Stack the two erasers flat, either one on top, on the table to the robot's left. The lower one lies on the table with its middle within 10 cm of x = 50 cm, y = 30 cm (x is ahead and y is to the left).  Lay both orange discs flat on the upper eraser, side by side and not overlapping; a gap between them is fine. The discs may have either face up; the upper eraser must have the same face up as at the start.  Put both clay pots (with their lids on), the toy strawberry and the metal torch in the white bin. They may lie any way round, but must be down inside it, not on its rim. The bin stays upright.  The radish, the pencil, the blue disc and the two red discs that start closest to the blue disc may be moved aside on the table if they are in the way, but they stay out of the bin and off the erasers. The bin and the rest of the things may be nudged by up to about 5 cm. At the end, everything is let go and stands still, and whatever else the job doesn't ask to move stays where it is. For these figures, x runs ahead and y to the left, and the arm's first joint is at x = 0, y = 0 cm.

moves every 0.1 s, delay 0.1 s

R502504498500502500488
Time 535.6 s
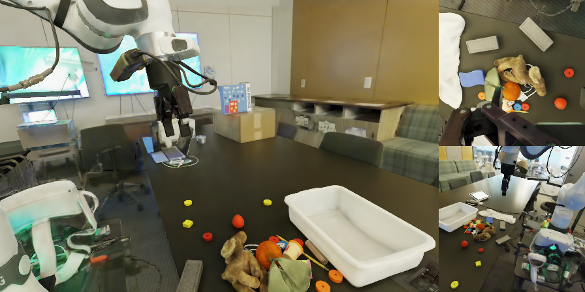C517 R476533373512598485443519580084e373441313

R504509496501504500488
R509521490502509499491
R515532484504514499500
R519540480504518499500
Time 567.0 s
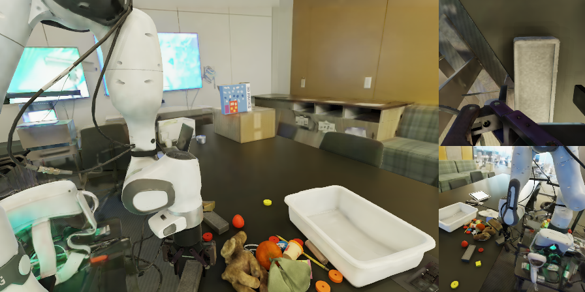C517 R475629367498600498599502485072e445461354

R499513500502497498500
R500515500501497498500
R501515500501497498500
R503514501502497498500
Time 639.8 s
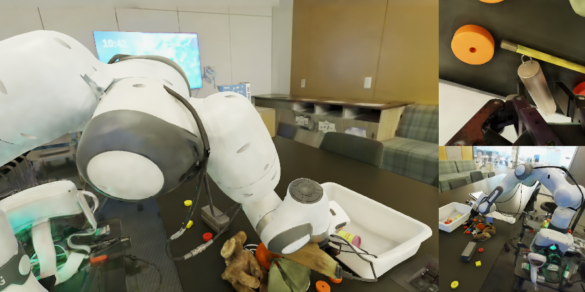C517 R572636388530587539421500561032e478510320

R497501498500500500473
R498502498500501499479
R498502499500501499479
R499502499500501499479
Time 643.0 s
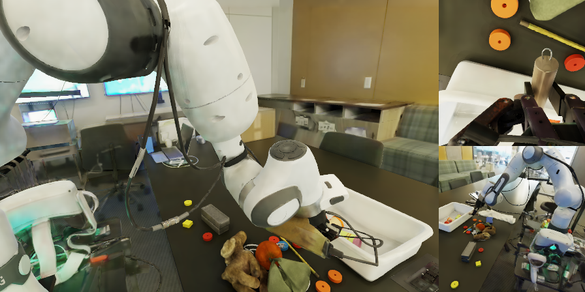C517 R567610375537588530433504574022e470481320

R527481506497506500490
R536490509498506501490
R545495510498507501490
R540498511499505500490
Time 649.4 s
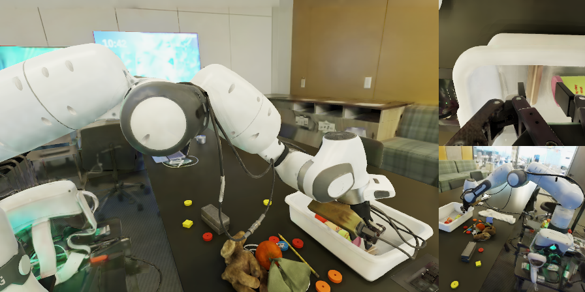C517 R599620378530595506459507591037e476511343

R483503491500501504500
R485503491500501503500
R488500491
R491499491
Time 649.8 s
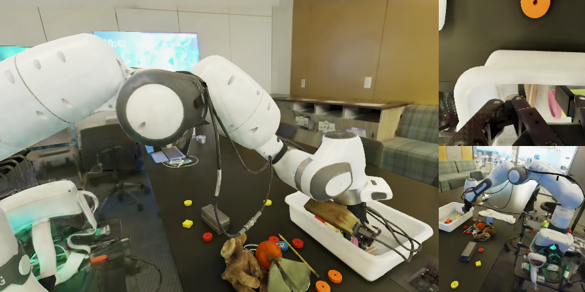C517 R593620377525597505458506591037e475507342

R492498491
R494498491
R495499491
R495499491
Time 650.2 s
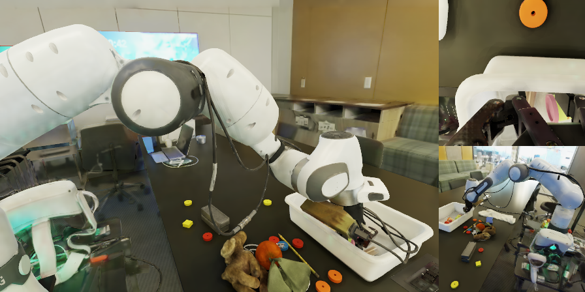C517 R591620376524597505458506591037e475503341

R497500492
R499500492
R500500493
R502501493
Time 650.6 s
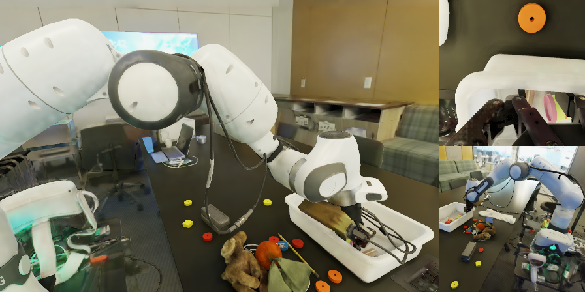C517 R589620375524597505458506591037e475501341

R502501493
R503501494
R502501496
R501500499
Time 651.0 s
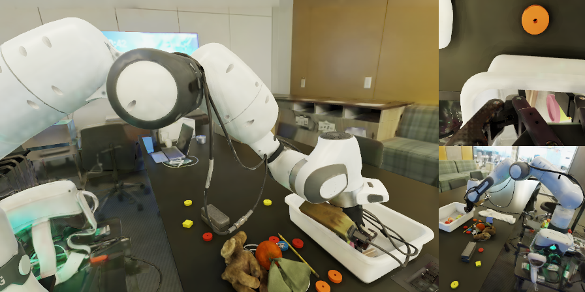C517 R589620374524597505459506591037e475501340

R501501500
hold
hold
R502495502500500500517
R504489502500500500517
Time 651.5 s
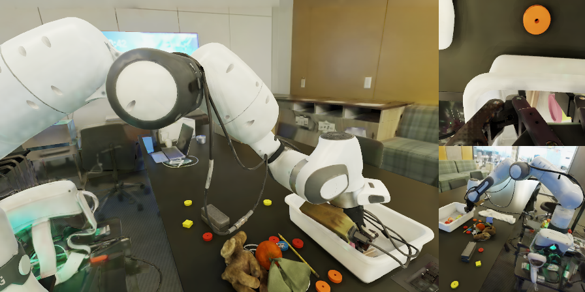C517 R589620373524597505459505591038e475501340

R504476502500501500514
R503464502501502500506
R490460496501504500500
R475462490502505501500
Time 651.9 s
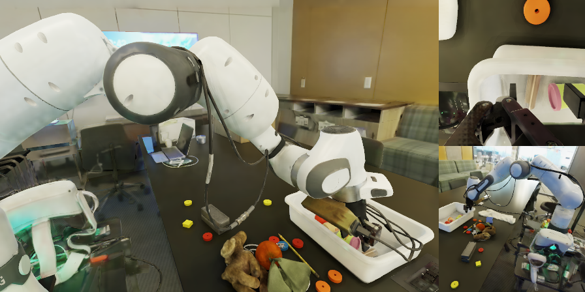C517 R591614374526596506460505592054e474498340

R462481484502507502500
R456499480502507501500
R458509482502507501500
R464523485502506500500
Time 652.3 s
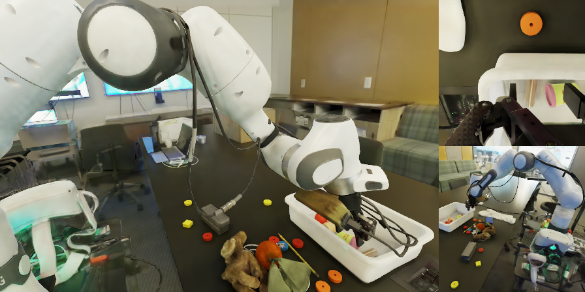C517 R584609370526596507464503593054e471487338

R472529488502506500500
R479531491502506500500
R488522494501505499500
R497521497501504499500
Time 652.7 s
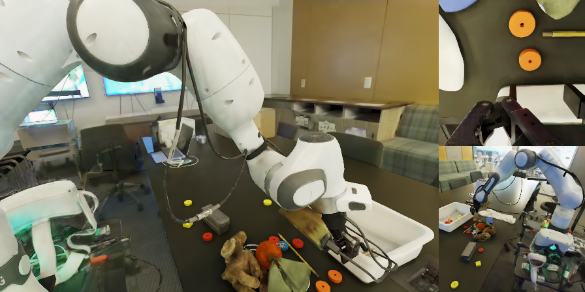C517 R574618367525596508468501595054e470485337

R503521499501503499500
R506522501501503499500
R508522501501503498500
R510520502500503498500
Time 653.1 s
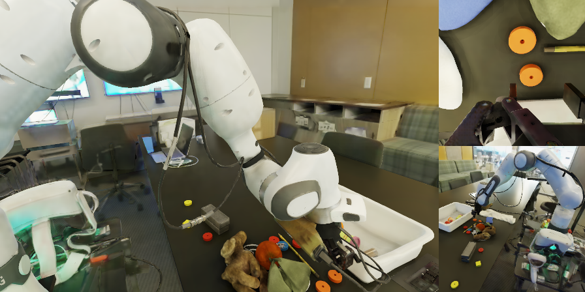C517 R571623366525597508469500595054e471487337

R511516502500503498500
R514514503
R515512504
R516512504
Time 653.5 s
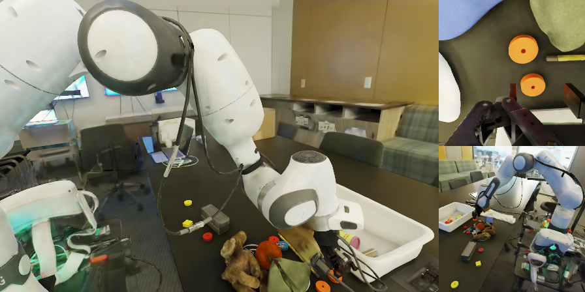C517 R570627365525597508470500595054e472490337

R516513504
R516512504
R515509504
R514507504
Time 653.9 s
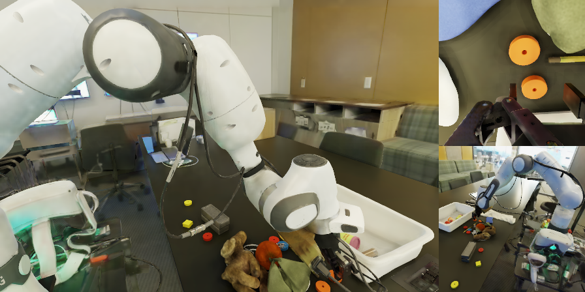C517 R571629365525597508470500595054e473492337

R513505504
R513504504
R513504504
R511504504
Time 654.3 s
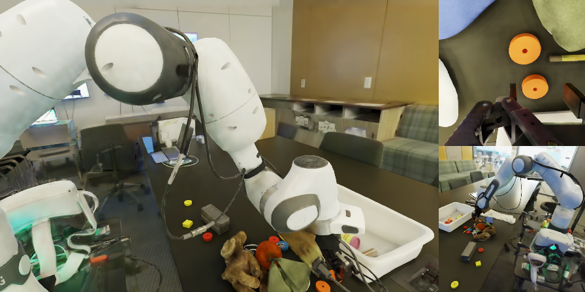C517 R572630365525596508471500596054e473493338

R508504503
R505502502
R502501500
hold
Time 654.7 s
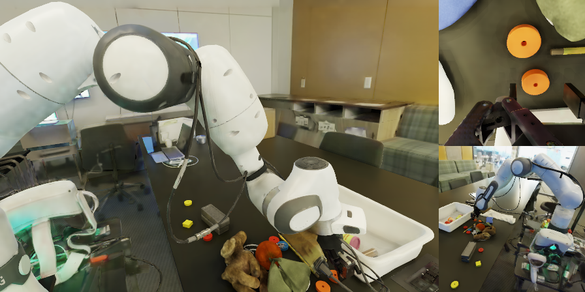C517 R574631367527596508472500596054e474495339

R499498498
R499498499
R498498499
R498499499
R498499499
R498499499
R498499499
R498499499
R498499499
R498499499
R498499499
R498499499
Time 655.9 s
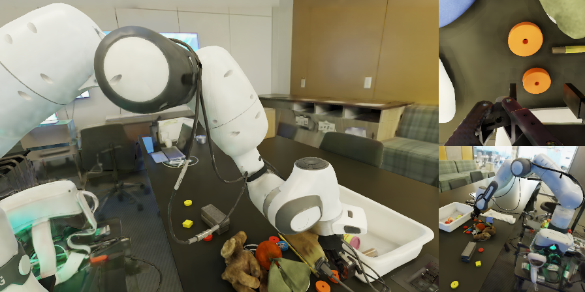C517 R575631366527596507471501596054e474496339

R498499499
R498499499
R498499500
R498498500
R498498500
R499498501
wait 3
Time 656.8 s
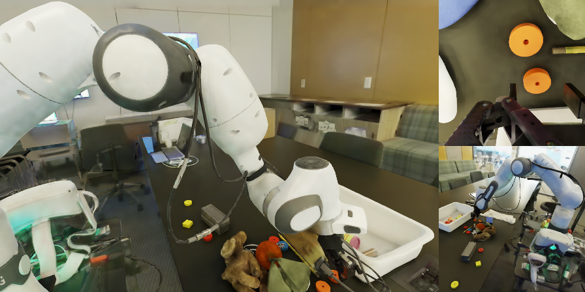C517 R574631366527596507472501596054e474495339

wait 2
R500503501
R501506501
R502510501
R503512501
R505515501
R506517501
R508515502
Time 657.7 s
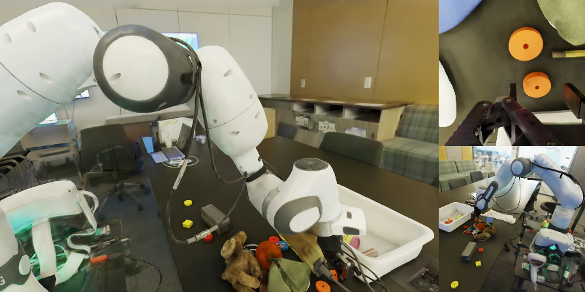C517 R574632366526596507471501596054e474496339

R510515502
R512515502
R511513502
R511511502
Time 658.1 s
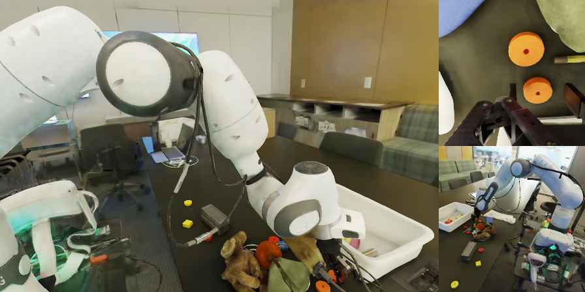C517 R573634366526596507472501596054e474497339

R510510502
R510508502
R510508502
R509508502
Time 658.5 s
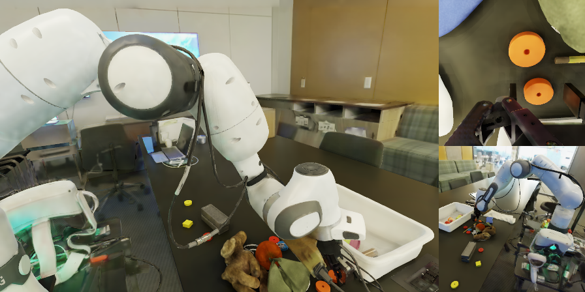C517 R574635366526596507472501596054e474498339

R508508502
R506506502
R504503501
R502500501
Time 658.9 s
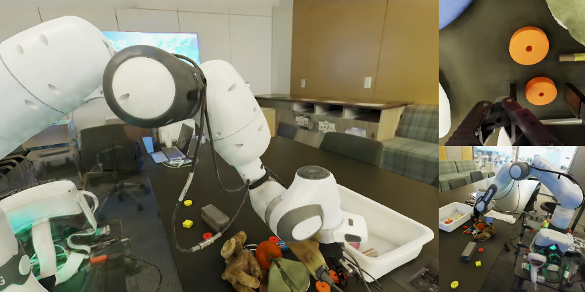C517 R576637366527596507472501596054e475501339

hold
R499498500
R498498500
R498499500
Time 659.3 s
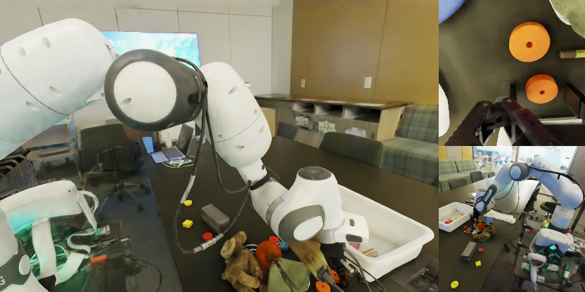C517 R577637366527596507472500596054e475502339

R498499499
R498499499
R498498499
R498498499
R498498500
R498498500
R498499500
R498499500
R498498499
R498498499
R498499499
R498499499
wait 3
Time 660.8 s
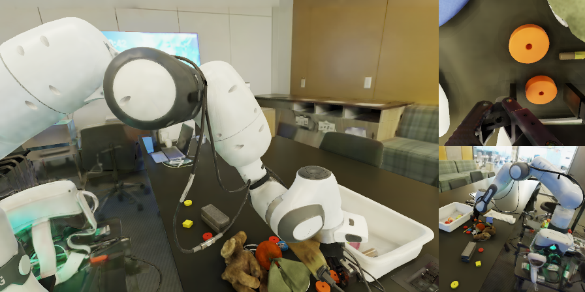C517 R576637366527596507471501596054e475501339

R500500500500500500460
R500500500500500500460
R501500500500500500460
R501500500500500500460
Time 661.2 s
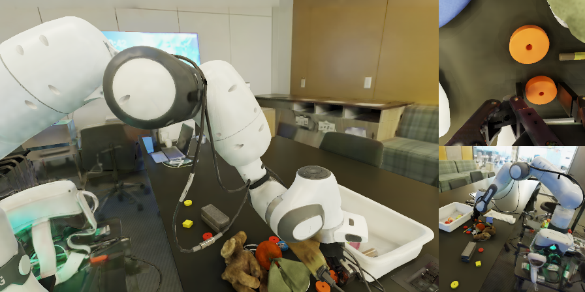C517 R576637366527596507471501596038e475501339

R501500500500500500466
R500501500500500500467
R500501501500500500467
R500501501
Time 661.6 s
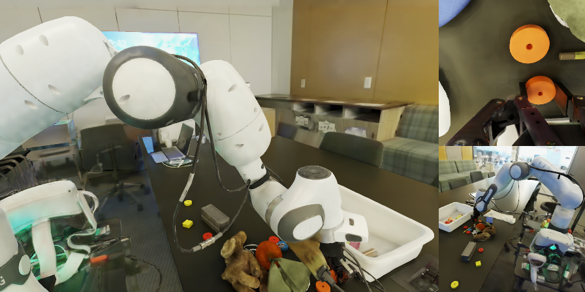C517 R576637366527596507471501596034e475500339

R500501500
R500501500
R500501501
R500500501
R500500501
R500500501
hold
R498495500
R496489500
R487478506500498500490
R477468511500497500490
R468465518500495500490
R463464521500494500490
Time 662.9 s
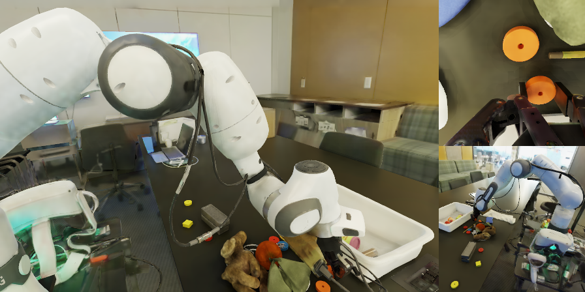C517 R573633368526596508470500595034e474496339

R460467523500494499490
R470475515500496499490
R469480515500496498490
R469482518500496498490
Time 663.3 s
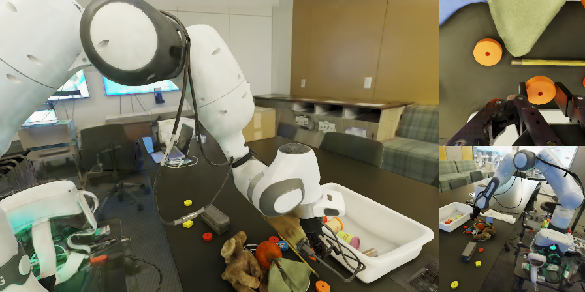C517 R563625376523597510464499593034e469485341

R465483522500495497490
R472485519500496497490
R471485520500496497490
R470485520500496497490
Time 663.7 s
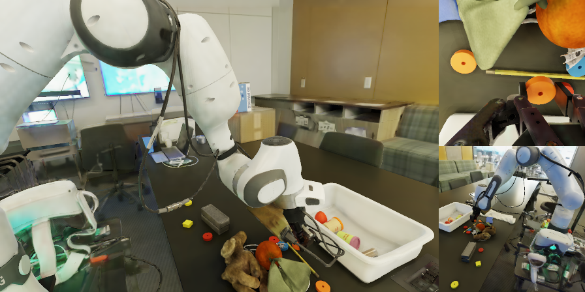C517 R553622382522597511458499591034e465479344

R468485523500496497490
R475487518500498497490
R474487519501498497490
R473487519501498497490
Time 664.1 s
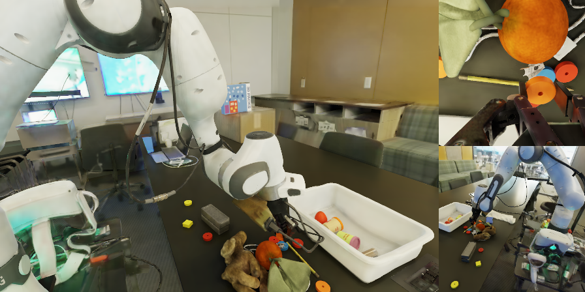C517 R543619390521597512452499588034e461475347

R469487521500497497490
R476488518500499497490
R475487519501498497490
R475487520501498497490
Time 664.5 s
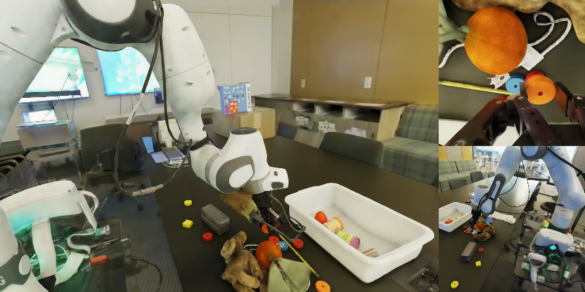C517 R534618397520597513447499585034e457471350

R471487522501497496490
R478488518501499496490
R476487520501498496490
R475487521501498497490
